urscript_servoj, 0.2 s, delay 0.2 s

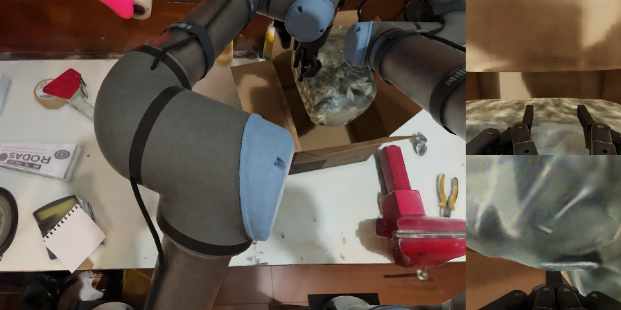R joints -90 -109 -101 -47 90 -115, 635 -402 279, 22 -1 -97, 89 40 20, 1. L joints -116 -134 -58 -79 90 -127, 637 -202 270, -1 1 -100, 99 17 -1, 45. Camera 72 8 908, 44 -3 -90, -2 -100 2
servoj([-1.5770, -1.9077, -1.7635, -0.8212, 1.5628, -2.0069]) # right
rq_move(252) # right
servoj([-2.0314, -2.3329, -1.0188, -1.3719, 1.5753, -2.2098]) # left
rq_move(124) # left

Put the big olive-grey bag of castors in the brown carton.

servoj([-1.5730, -1.9393, -1.7884, -0.7641, 1.5733, -2.0080]) # right
rq_move(253) # right
servoj([-2.0359, -2.3498, -1.0504, -1.3164, 1.5670, -2.2093]) # left
rq_move(122) # left
